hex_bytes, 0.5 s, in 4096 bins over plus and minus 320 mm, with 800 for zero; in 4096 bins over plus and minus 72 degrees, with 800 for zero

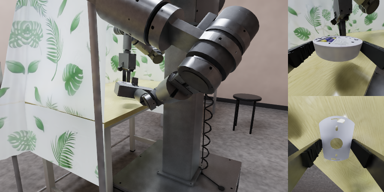R -103 187 1092, -5 100 -2, -43 0 90, 58. L -75 174 904, -32 0 95, 93 22 31, 93. Camera 278, 0 24 97, 100 0 0

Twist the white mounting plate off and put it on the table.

7E086A8947FA7C87F46FA8008008008008008002C9
